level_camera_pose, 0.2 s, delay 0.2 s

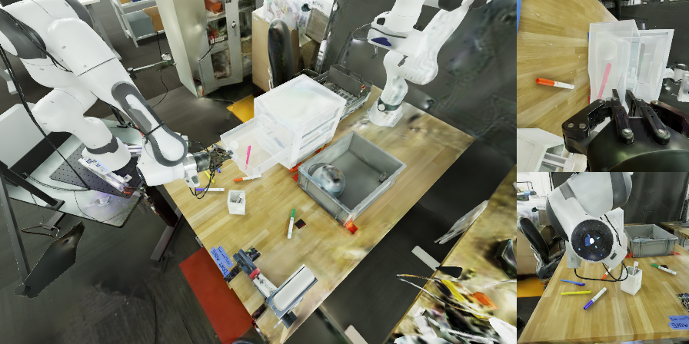R -127 717 612, 73 36 58, 29 -93 21, 14. Camera 924, 0 81 59, 100 0 0
R468679403573536558529407521014

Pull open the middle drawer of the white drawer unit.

R465679402574534557527406521000
